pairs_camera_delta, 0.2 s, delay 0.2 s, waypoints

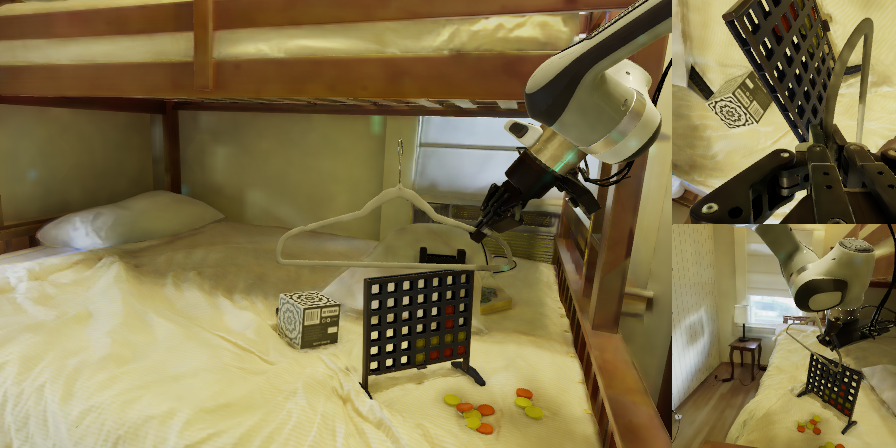R 262 18 825, -51 72 46, -7 50 -86, 9. Camera 506, 4 -98 -21

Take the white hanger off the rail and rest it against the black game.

position x=-4 y=+61 z=+4 rotation rx=+1.6 ry=-4.0 rz=+1.6 grip=-9
